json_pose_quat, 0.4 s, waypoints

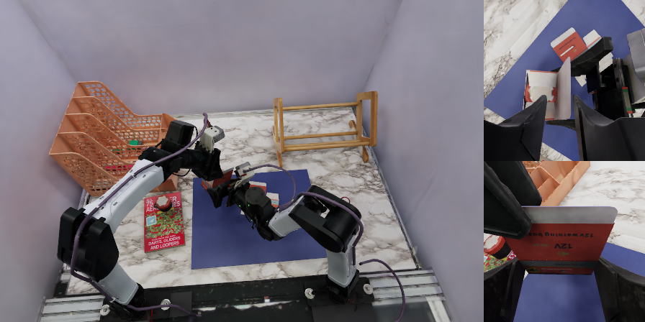R 344 36 104, 80 60 -7, 55 -77 -31, 81. L 354 40 183, 33 -69 -64, -75 -60 27, 32. Camera -127 -18 934, 56 -2 -83, -7 -100 -2
{"right": {"position": [0.344, 0.036, 0.104], "rotation": [0.315, -0.722, -0.118, -0.605], "gripper": 0.081}, "left": {"position": [0.354, 0.040, 0.183], "rotation": [0.287, 0.838, -0.343, 0.312], "gripper": 0.032}}

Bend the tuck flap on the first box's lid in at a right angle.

{"right": {"gripper": 0.070}, "left": {"position": [0.356, 0.041, 0.187], "rotation": [0.275, 0.834, -0.350, 0.326]}}
